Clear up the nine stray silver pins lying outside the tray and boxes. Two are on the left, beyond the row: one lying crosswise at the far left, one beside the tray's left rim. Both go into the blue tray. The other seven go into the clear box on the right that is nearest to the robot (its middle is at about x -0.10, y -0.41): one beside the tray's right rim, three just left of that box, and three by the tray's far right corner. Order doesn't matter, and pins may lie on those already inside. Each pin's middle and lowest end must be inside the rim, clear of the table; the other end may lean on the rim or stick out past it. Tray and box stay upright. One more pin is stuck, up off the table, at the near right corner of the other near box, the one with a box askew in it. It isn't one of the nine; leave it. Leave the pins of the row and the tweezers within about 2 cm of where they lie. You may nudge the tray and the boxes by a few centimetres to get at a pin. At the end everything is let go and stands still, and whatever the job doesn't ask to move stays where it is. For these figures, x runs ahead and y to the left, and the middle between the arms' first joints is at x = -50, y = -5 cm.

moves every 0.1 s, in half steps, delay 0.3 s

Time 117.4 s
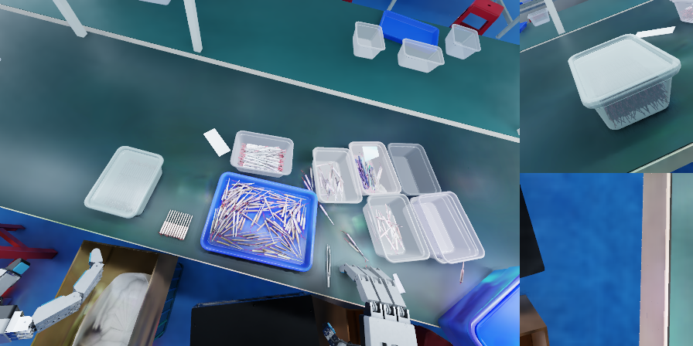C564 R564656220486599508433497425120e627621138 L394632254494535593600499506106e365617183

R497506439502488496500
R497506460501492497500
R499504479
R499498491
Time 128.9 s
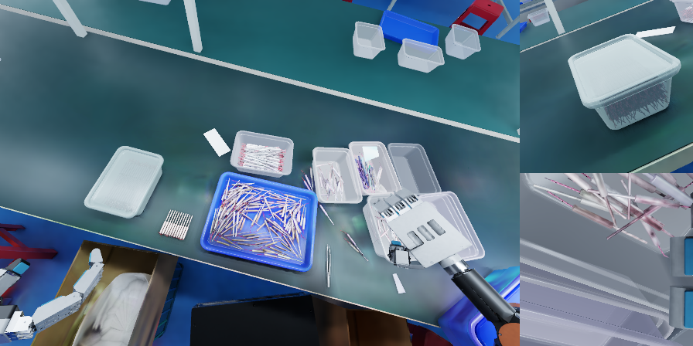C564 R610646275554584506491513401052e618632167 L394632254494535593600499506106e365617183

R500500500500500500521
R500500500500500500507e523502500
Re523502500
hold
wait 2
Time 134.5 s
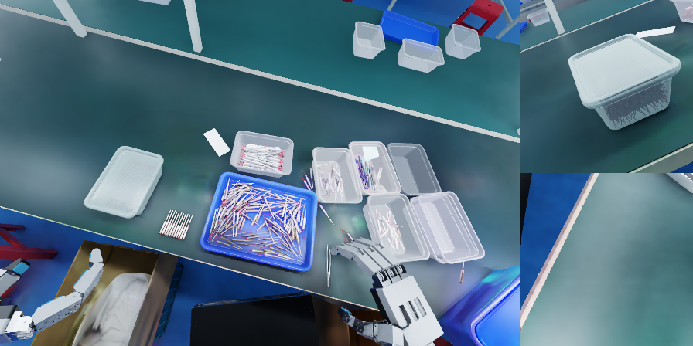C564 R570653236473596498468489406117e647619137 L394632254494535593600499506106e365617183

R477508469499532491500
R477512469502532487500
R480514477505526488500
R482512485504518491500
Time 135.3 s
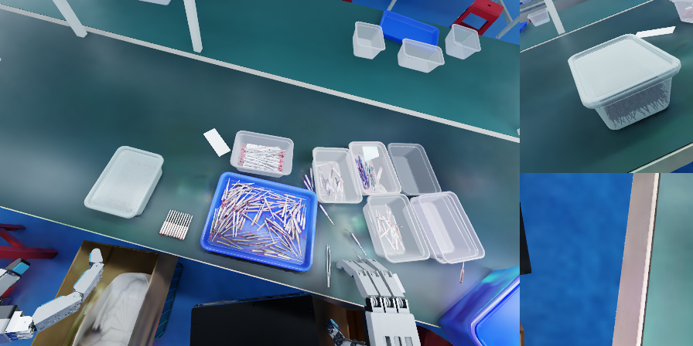C564 R566657226490599509437500423120e624616130 L394632254494535593600499506106e365617183

R496500498
R497494499e507510517
R499484498e512512516
R498472501
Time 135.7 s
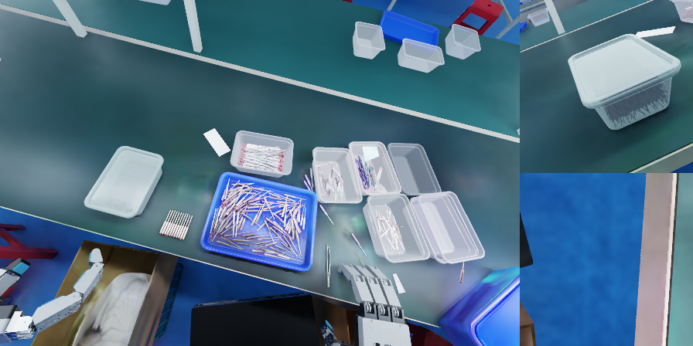C564 R564659225495599511432504427119e619617132 L394632254494535593600499506106e365617183

R502456503503494501500
R504444507505486501500
R508464509508482502507e562514514
R511488510508480502507e570520528
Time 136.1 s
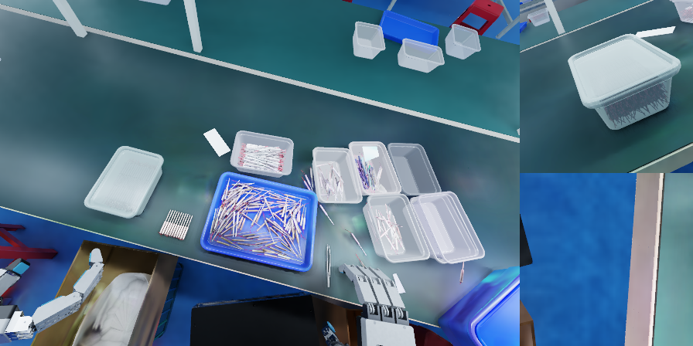C564 R564652226495599511433505425117e623619134 L394632254494535593600499506106e365617183

R507496508505486501500
hold
hold
hold
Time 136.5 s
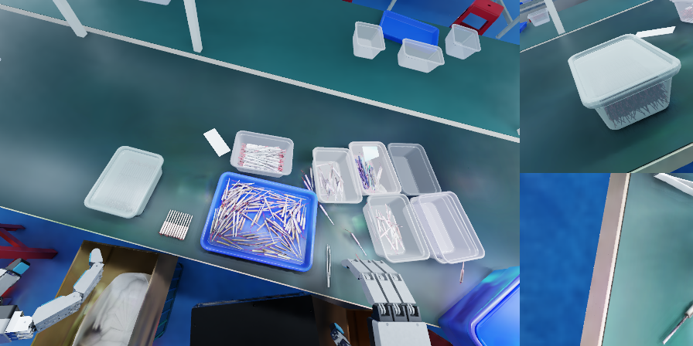C564 R566648227491598515443507418121e632620135 L394632254494535593600499506106e365617183

hold
R536504486497506490500
R573508473494512482500
R583514467492514482500
R585516466492514482500
R579526469494512482500
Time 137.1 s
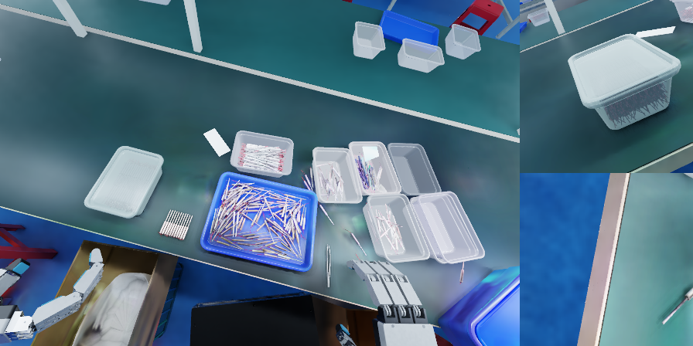C564 R576649224501599512439510421121e636617132 L394632254494535593600499506106e365617183

R573538471494512482500
R541536483497506490500
R509528495
R501518502
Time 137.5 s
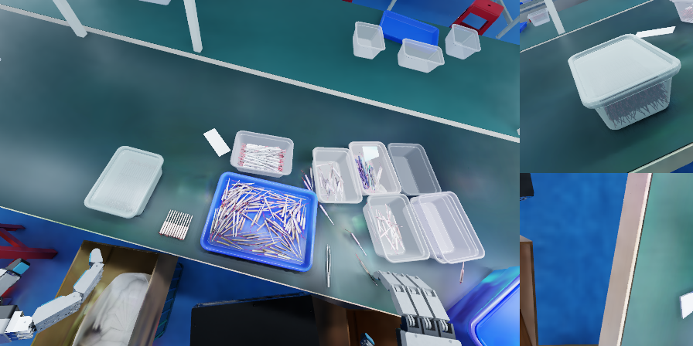C564 R591655218513599507434514426121e641614128 L394632254494535593600499506106e365617183

R501510502
R496506498
R492504495
R479502489
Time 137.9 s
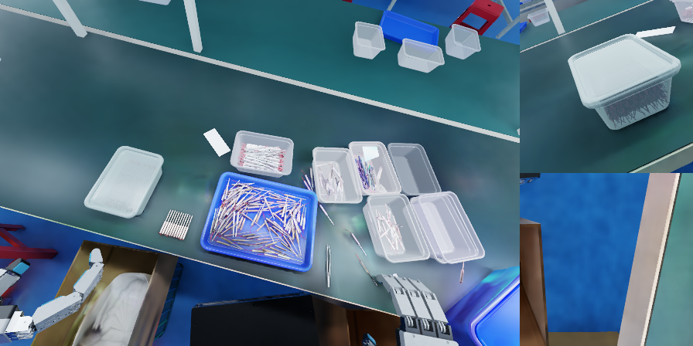C564 R592658217514599507434515426121e641614128 L394632254494535593600499506106e365617183

R469500483
R464498486
R461498493
R473498497
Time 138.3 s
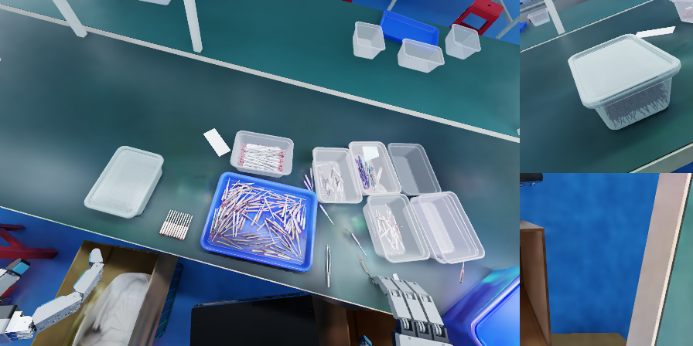C564 R587659215514599507434515426121e638614128 L394632254494535593600499506106e365617183

R486498499
R494500501
hold
R500498500
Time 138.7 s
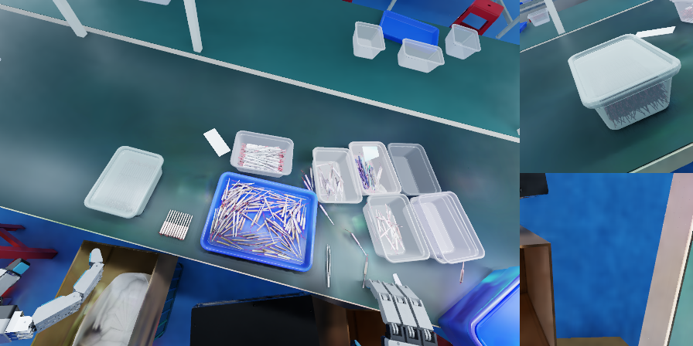C564 R582658214514599507434515426121e634615128 L394632254494535593600499506106e365617183

R500496500
R504486500
R509476499
R485468518498500508500e497508511
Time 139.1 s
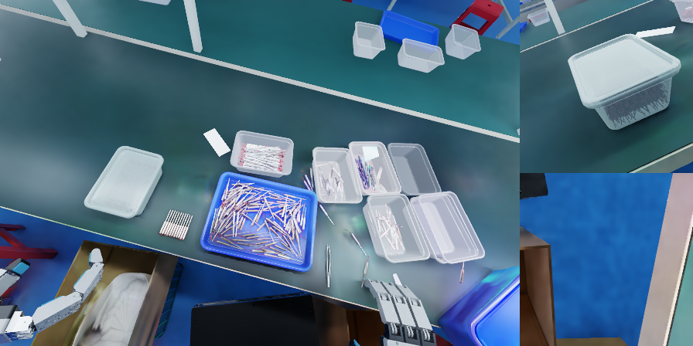C564 R582658214514599507434515426121e633615128 L394632254494535593600499506106e365617183

R461460540498500515500e478518525
R446464553500498519500
R443476557498498520500
R444486559499500522500
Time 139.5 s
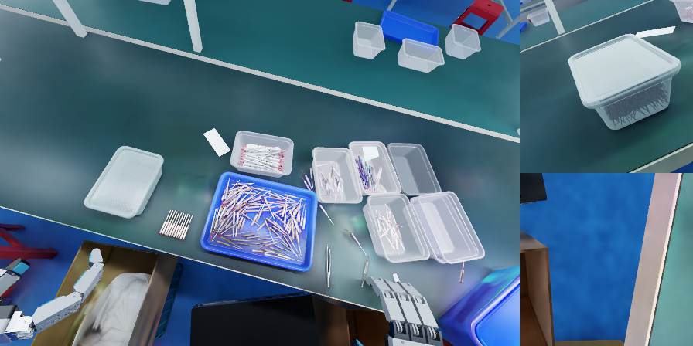C564 R579651218509599506433510426121e632616129 L394632254494535593600499506106e365617183

R444492559499500522500
R468494535500500512500e479518536
R493496511e500510519
hold
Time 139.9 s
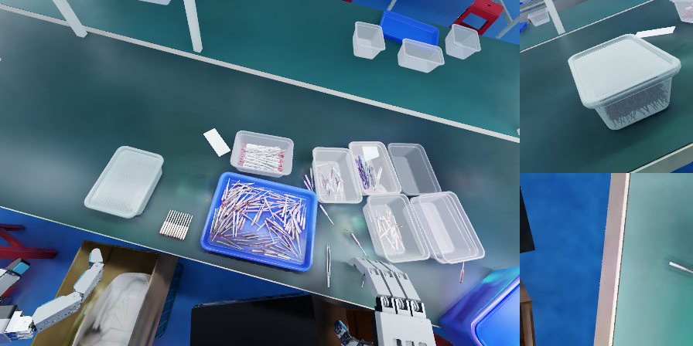C564 R566648231492600504433498425122e624620136 L394632254494535593600499506106e365617183

hold
hold
R501502509496508498494
R499504517495516496494
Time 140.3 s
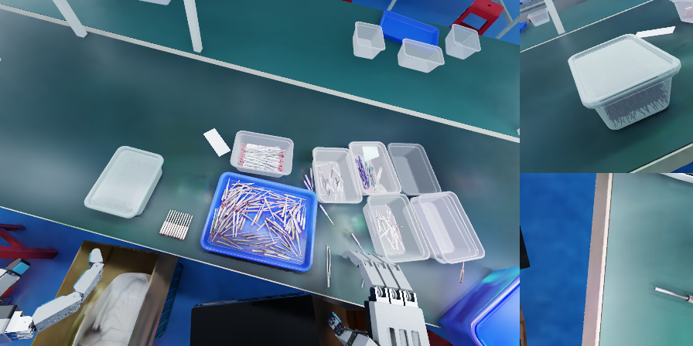C564 R565648232492600505433498425122e621621139 L394632254494535593600499506106e365617183

R498518513497510499500
R498534504e511516531
R506526499e522518529
R508510498
R504510491
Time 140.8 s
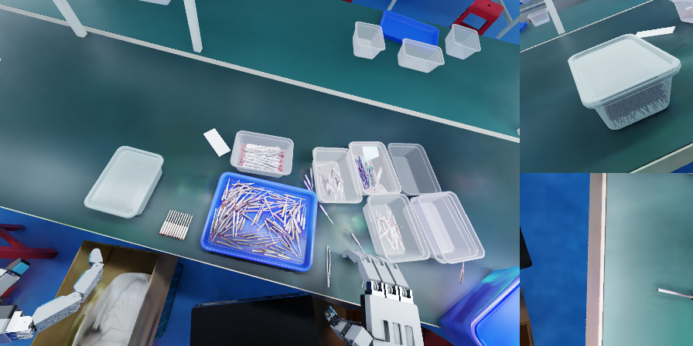C564 R565652234493600502428497431116e618622141 L394632254494535593600499506106e365617183

R496512486
R494510485e505506513
R494508485e506508518
R490506483
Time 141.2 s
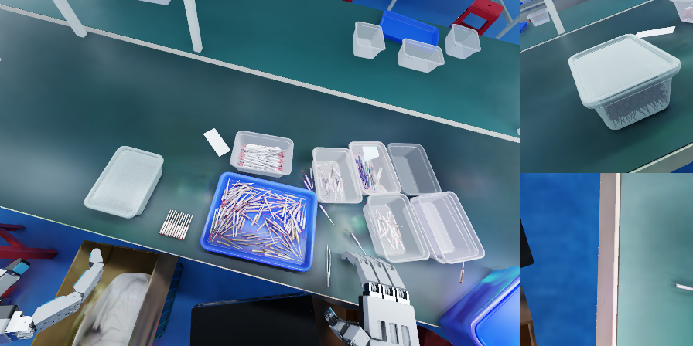C564 R566655232493600503428497430116e621624144 L394632254494535593600499506106e365617183

R491508480
R491506461504492502500
R491504442508486505500
R494508434508486502500
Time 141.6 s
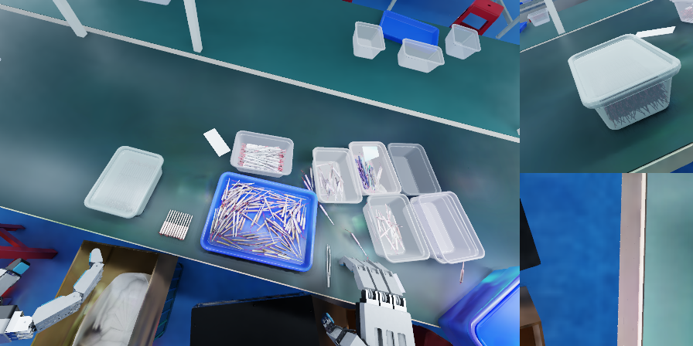C564 R564656229493600503428498430120e622624144 L394632254494535593600499506106e365617183

R494512434508486498500e533496490
R495514436507486491500e525498495
R494516439507486489500
R495512461505490492500
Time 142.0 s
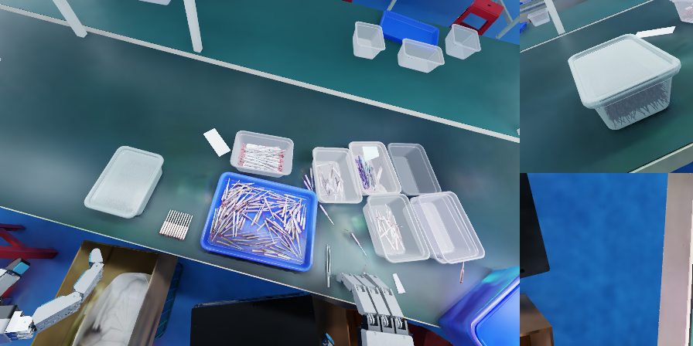C564 R562658214492599509437502423119e628622140 L394632254494535593600499506106e365617183

R499506479501494495500
R499500491
R498496497
R500484500
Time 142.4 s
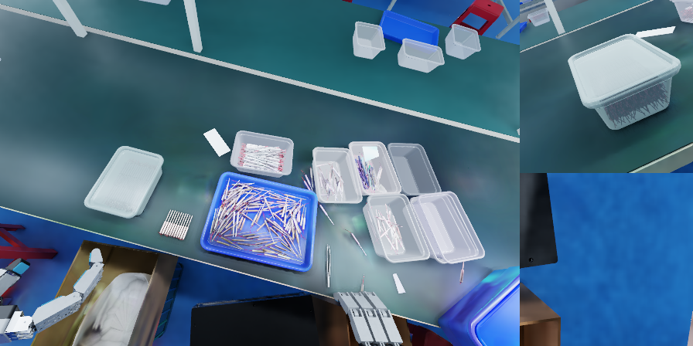C564 R562660207497599512442508419120e631622139 L394632254494535593600499506106e365617183

R500472500
R525462522501502502489
R549456543503502501489
R564470557504500500490
